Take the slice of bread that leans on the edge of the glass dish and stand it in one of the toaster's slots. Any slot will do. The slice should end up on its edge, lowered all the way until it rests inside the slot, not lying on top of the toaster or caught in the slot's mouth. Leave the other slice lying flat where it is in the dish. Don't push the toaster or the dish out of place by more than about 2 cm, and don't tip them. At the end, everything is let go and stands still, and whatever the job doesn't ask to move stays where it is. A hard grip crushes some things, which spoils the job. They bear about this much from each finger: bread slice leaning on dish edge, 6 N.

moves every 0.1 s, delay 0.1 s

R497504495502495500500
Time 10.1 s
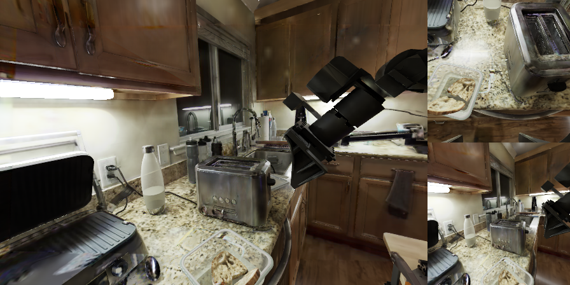C510 R545540346440569539554499584073

R494508491503489499500
R491514485506482499493
R489524479507477497493
R487530476507473496492
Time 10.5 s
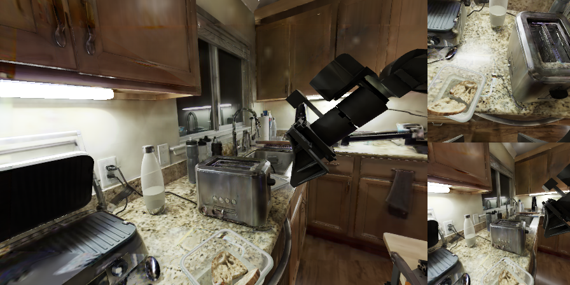C510 R543541344435566537544494589063

R485528477508472496500
R484526479509472498493
R484524478510471499500
R485524478511471500494
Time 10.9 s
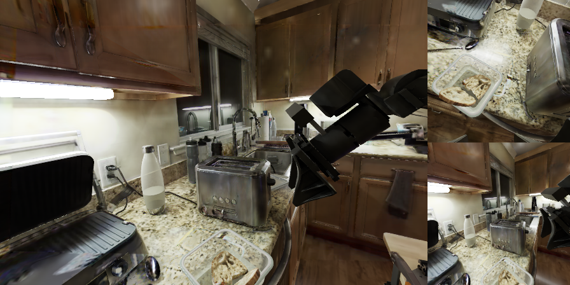C510 R539547338429565525520486597058

R484524478511471500500
R484524479512472501493
R484524479512472502500
R484524479512472502493
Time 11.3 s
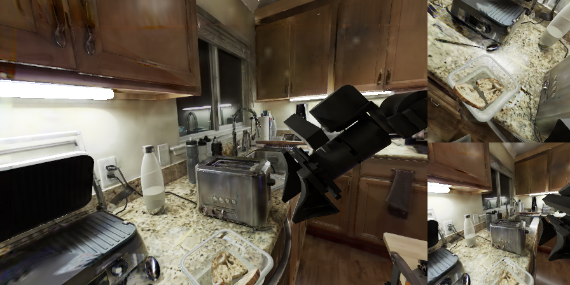C510 R535553333423563512496475597050

R484523480513472503500
R484522480513472504492
R484524480513472504500
R484524480513472504495
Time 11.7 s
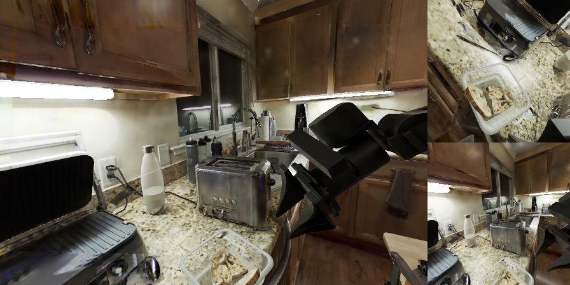C510 R530558328419559500474464589040

R484523481513473504500
R488521484510479503500
R490523486508482502500
R491525487507484501500
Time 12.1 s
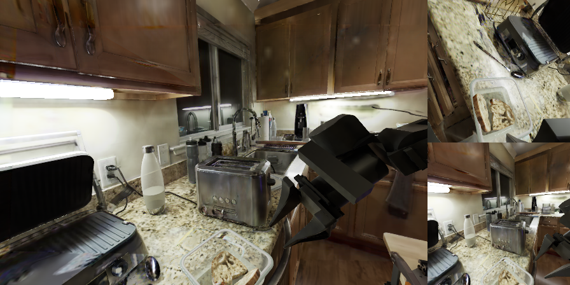C510 R526559325416554491460451577040

R492527487506485499500
R493528487505486498500
R496526489503489498500
R497526490503489498500
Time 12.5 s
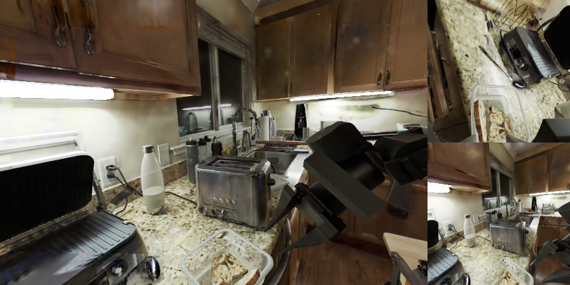C510 R523561323416552485454444569040

R497526489503489498500
R496528489504488498500
R498527490502491497500
R501526491501493496500
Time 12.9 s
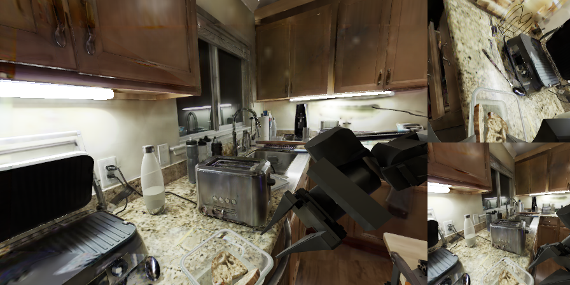C510 R522562322416550482450440563040

R502523492500495496500
R503523492499496495500
R503523492498496495500
R504524492498496494500
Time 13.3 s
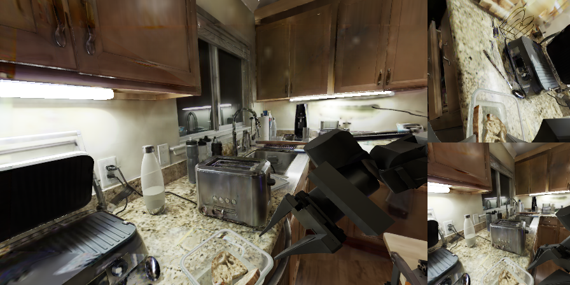C510 R521563322416550481450439561040

R504521493498497495500
R503514495499498496500
R502505497
R500501500
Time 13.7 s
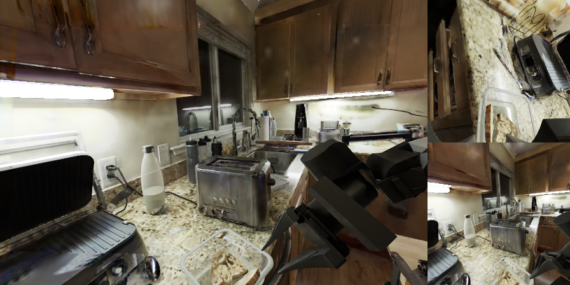C510 R522568320418553477445442560040

hold
hold
hold
hold
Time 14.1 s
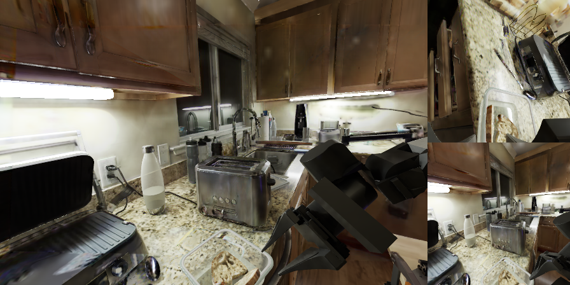C510 R522568320419553477445442560040

hold
R493505499497498502484
R485512497494496504484
R479515496492494507493
R478513497491494509506
R480508499492495510500
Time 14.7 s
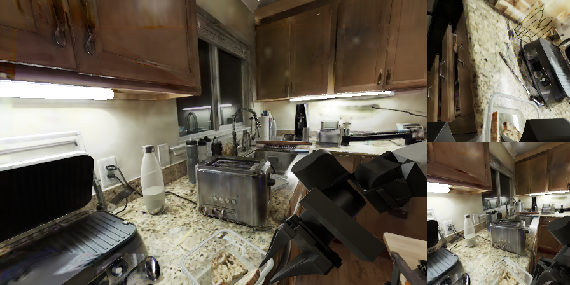C510 R518575318420551468441445560024

R482501501493496510500
R484498502495498509500
R487498502496499507500
R489500503497500506500
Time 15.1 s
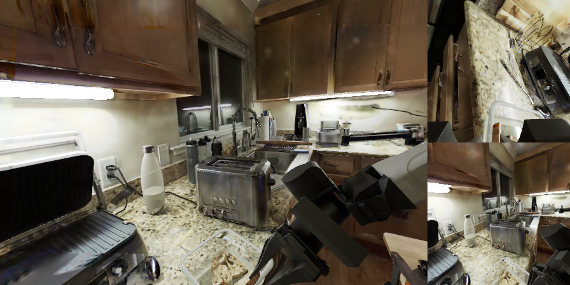C510 R513577317419545462442445560023

R491502503497501505500
R494501504497501504500
R495501504498502503500
R494501504498502502500
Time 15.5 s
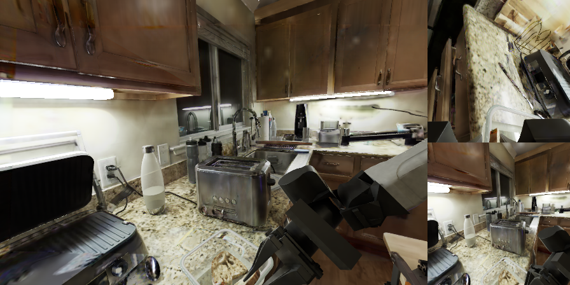C510 R511578317419542460442444560023

R495501504498502502500
R497501504498502501500
R497498504499502502500
R498496504499502502500
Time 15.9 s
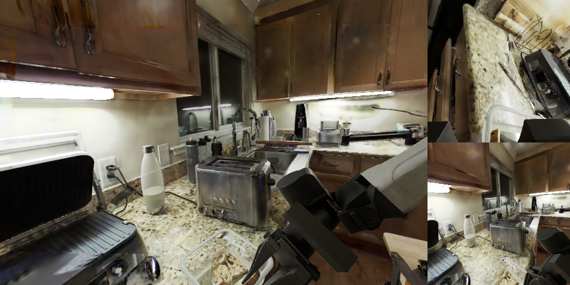C510 R511579317419542460442445560023

R498496504499502502500
R498497504499502502500
R498497503
R499498503
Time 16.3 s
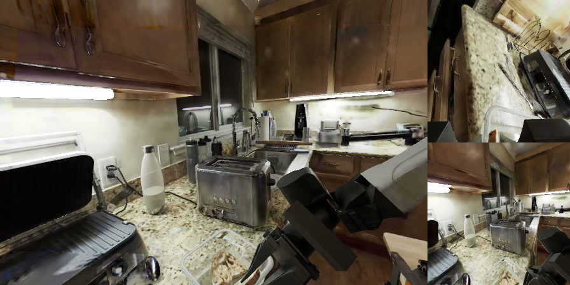C510 R510578317418541461443444560023

R500500503
R501502502
R502502501
R502503500
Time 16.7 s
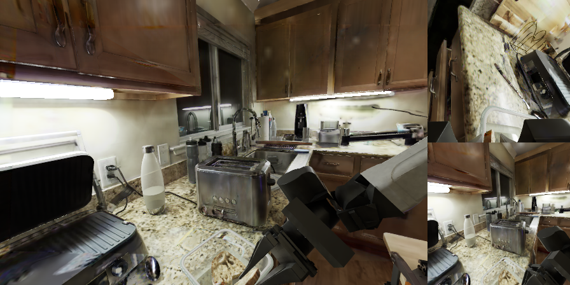C510 R510578318417540461444444561023

R501502499
R501501500
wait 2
R498499502498500498491
R496497505496500496491
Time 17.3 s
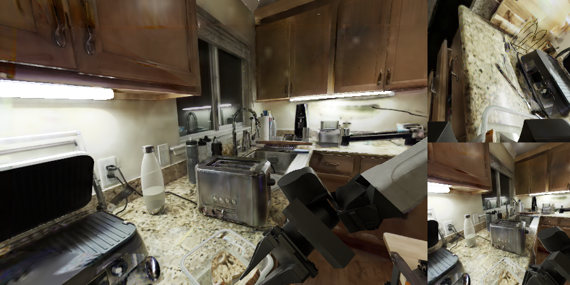C510 R510578318417540461444444561018

R495496505495500495500
R494494505496500496500
R495494503497499497500
R496498502498499498500
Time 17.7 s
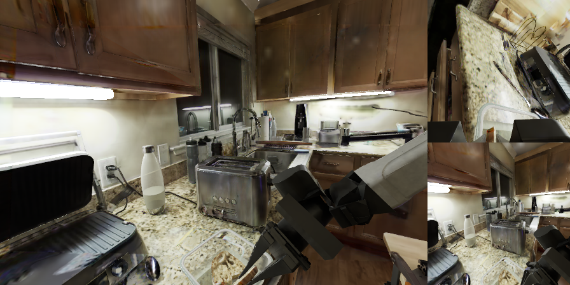C510 R509578320418541461443447563014

R496501503498499498500
R495502503
R495499503
R495495502
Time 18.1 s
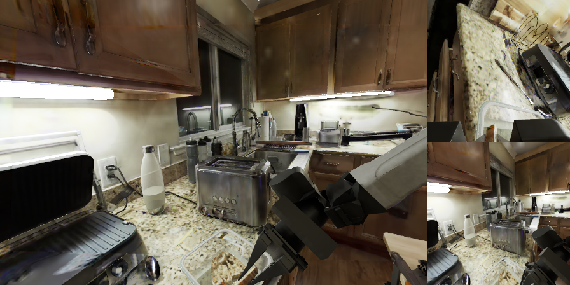C510 R509581320419542460442450564014

R495492501
R495492501
R495492501
R495492501
R496493501
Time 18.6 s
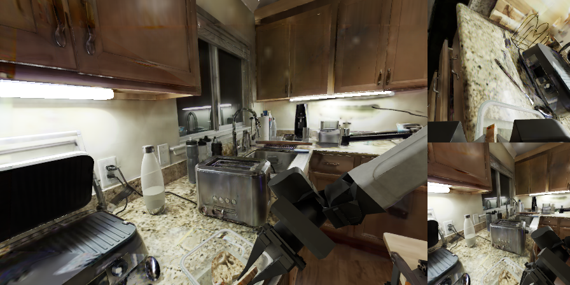C510 R508579321418541460443449564014

R499497500
hold
R502503499
R501502500
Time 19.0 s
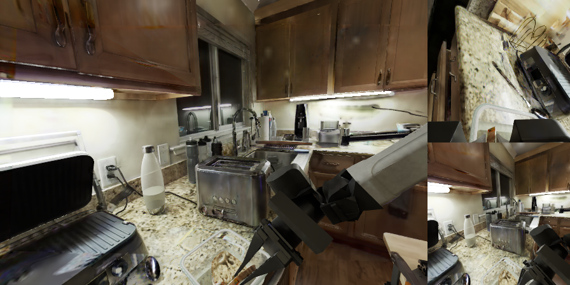C510 R507578321419541459442449564014

hold
hold
hold
hold
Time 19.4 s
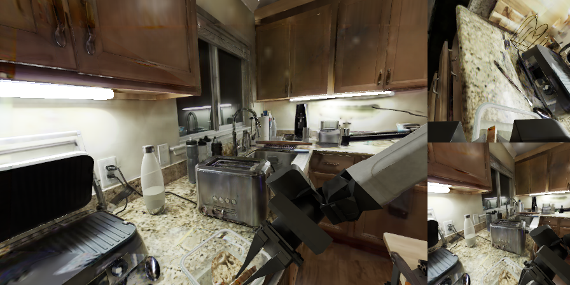C510 R507579321419542459442450564014

hold
R499499500500500500494
R499499500500500500495
hold
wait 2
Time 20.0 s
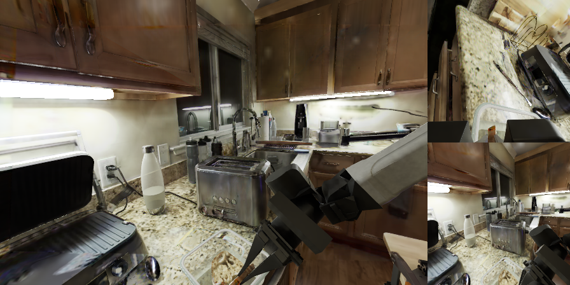C510 R507579321419542459442450564008

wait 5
R501493500
R501486499
R501474499
R502463498
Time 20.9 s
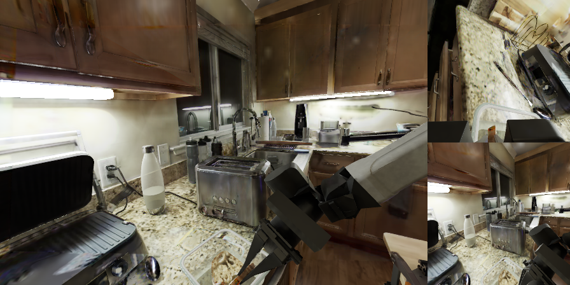C510 R507577321420543459441452565008

R503457497
R505454497
R505467496
R506481496
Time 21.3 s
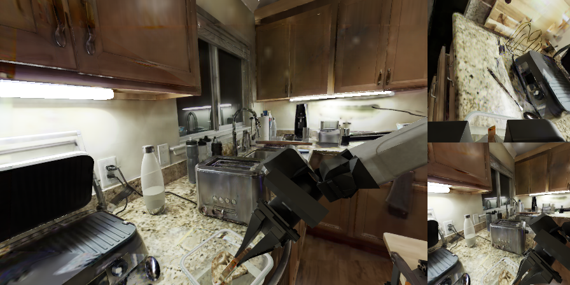C510 R506566321419542459442450564008

R507492496
R506494496
R504492497
R503490497
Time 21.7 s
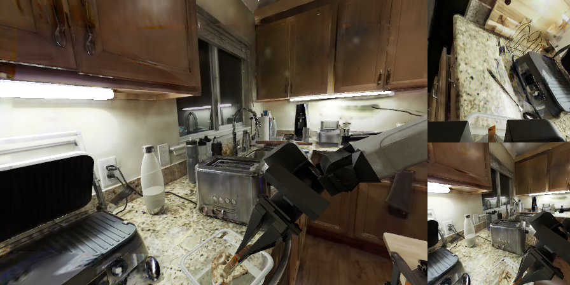C510 R507567321420543459441452565008

R503490498
R502492498
R501497499
R501502499
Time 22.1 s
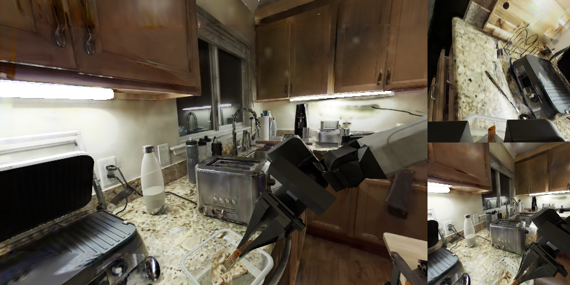C510 R508563321419541459442449564008

R500504500
R500504500
R500504500
R500504500
R500504500
R501504500
R501504501
R501504501
R500503500
R500503500
R500502500
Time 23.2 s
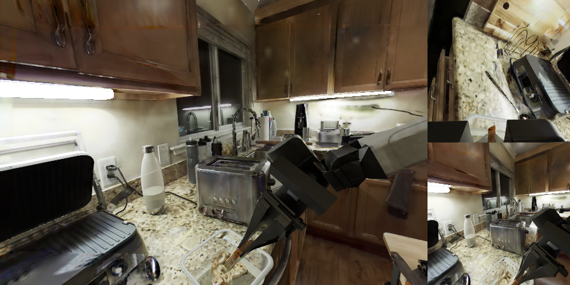C510 R508564320419542459442450564008

R500502501
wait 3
R501485504498504501500
R503470508496507502500
R507450518493512503500
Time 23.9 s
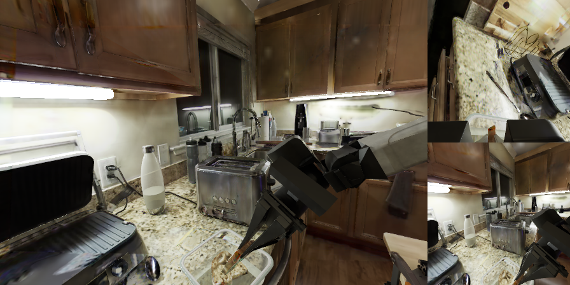C510 R508564320419542460442452566008

R510431528491517505500
R512420540490521506500
R516422544488523505500
R519436545486523503500
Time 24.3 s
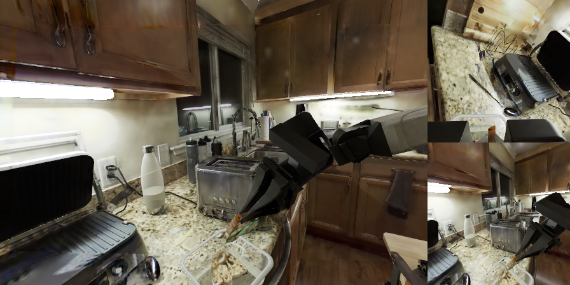C510 R510545331410534472458454578008

R522449545484523500500
R522460542484521499500
R521465539485519499500
R517471533487516499500
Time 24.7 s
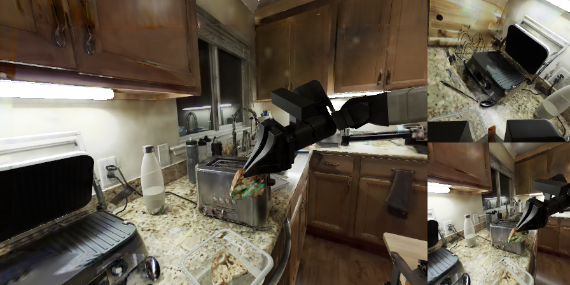C510 R516531347405530489478464591008

R516477533487516499500
R515482536486516498500
R513487535486515498500
R514489538486515498500
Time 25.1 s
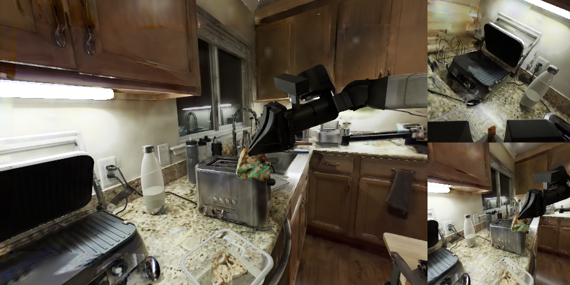C510 R520524358404528501493473596008

R515489539485516499500
R514489536486514499500
R514491535487514499500
R512493531487512499500
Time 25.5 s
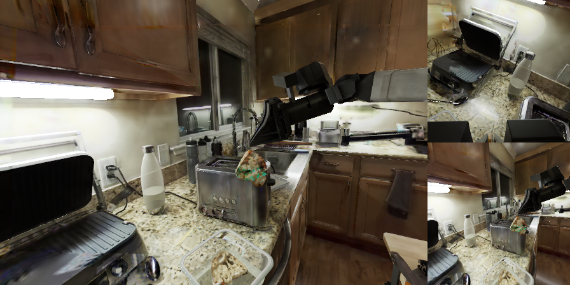C510 R524521370405529512507483598008

R511496528488511499500
R510498525489510499500
R508499517491508499500
R507498514492507500500
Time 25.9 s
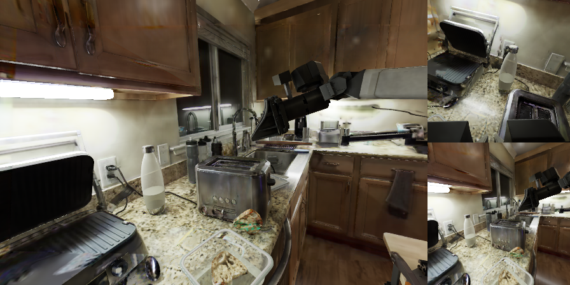C510 R527520378407530519517491598008

R506497513493506500500
R506497514493506500500
R506497514494505500500
R506498512494505499500
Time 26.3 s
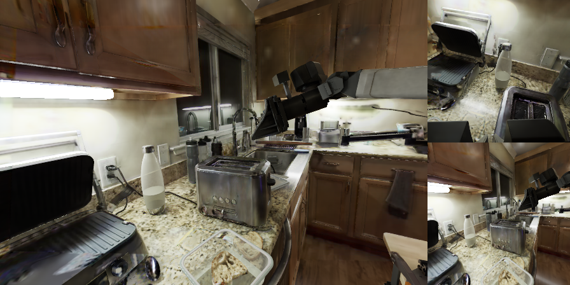C510 R528520381407531521521495598008

R506498511494505499500
R506498511495505500500
R505498509496504500500
R504499507496503500500
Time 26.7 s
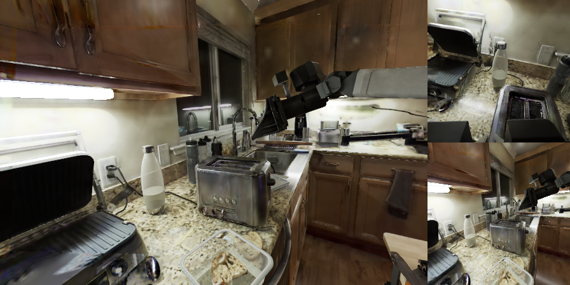C510 R529520383408531523524498597008

R502499505497502500500
R502498504497502500500
R502497504
R502497504
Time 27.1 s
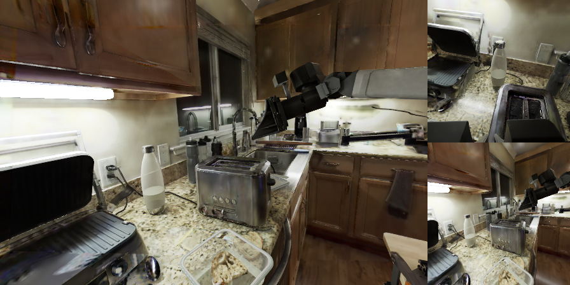C510 R529520383408532523524499597008

R502498504
R502500502
R501501501
hold
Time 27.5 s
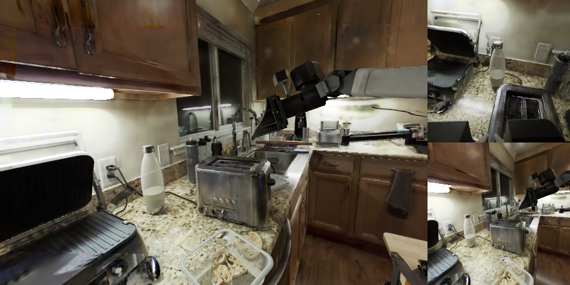C510 R530519384408532524526501597008

hold
hold
hold
R501504486498501497518
